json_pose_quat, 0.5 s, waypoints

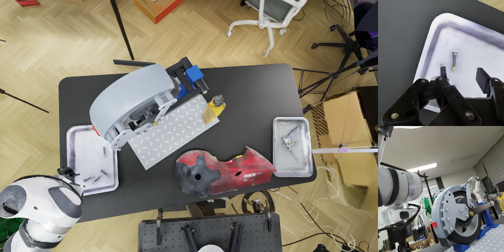R 408 496 90, -2 1 -100, 94 33 -1, 49. Camera 461 135 904, 15 -15 -98, -13 -98 13
{"arm": {"position": [0.408, 0.496, 0.090], "rotation": [0.009, -0.579, -0.815, 0.000], "gripper": 0.049}}

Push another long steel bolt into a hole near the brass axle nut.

{"arm": {"position": [0.407, 0.500, 0.082], "rotation": [-0.001, -0.589, -0.808, 0.002]}}
